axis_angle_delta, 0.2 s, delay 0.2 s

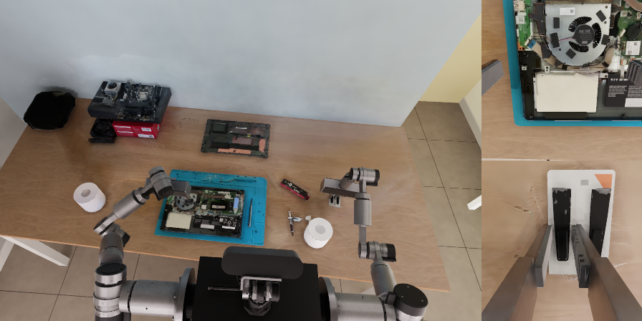R 547 -374 17, 18 -2 -98, -14 -99 0, 16. L 442 343 139, 20 0 -98, -4 -100 -1, 92. Camera -107 33 1277, 55 3 -83, 6 -100 0

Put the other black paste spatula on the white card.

right position: 0.0 0.0 0.0; gripper: 2.6
left position: -0.3 0.0 -0.6; rotation: 0.17 0.96 0.21 0.6
